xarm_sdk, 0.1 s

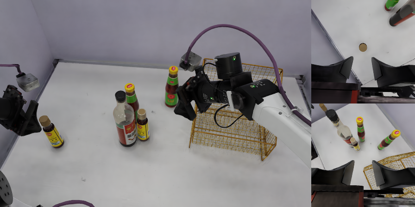R 362 -36 225, 41 73 -55, 87 -50 -3, 61. L 285 418 173, 54 -34 -77, -50 -86 3, 61. Camera -107 -1 777, 64 7 -77, 10 -100 0
right.set_servo_cartesian([362.2, -35.8, 224.5, -177.0, -56.9, 57.4])
right.set_gripper_position(613)
left.set_servo_cartesian([285.4, 417.8, 173.2, 178.1, -40.0, -29.1])
left.set_gripper_position(616)

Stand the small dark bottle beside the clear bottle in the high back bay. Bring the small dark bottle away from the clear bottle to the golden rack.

right.set_servo_cartesian([364.8, 3.9, 211.2, -179.1, -54.1, 71.0])
right.set_gripper_position(611)
left.set_servo_cartesian([286.3, 413.3, 185.1, 179.3, -42.2, -33.5])
left.set_gripper_position(610)
